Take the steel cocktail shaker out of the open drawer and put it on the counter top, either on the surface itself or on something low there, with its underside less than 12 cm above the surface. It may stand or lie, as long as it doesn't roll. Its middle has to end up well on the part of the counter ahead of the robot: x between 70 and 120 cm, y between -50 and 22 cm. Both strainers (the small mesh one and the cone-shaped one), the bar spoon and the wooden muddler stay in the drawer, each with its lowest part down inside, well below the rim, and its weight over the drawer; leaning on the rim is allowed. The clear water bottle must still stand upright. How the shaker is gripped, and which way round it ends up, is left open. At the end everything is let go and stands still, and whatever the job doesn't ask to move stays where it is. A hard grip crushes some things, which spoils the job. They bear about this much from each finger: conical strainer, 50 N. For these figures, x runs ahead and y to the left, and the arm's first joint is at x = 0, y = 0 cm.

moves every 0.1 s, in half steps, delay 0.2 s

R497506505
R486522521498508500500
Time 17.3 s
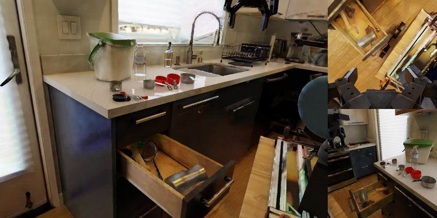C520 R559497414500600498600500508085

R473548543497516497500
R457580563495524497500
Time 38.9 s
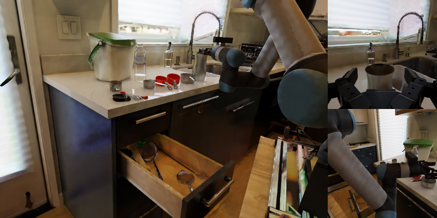C520 R560523554475500597597500525085

hold
hold
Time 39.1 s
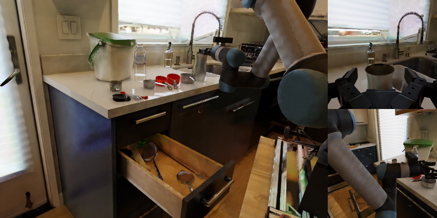C520 R560523554475500597597500525085

done
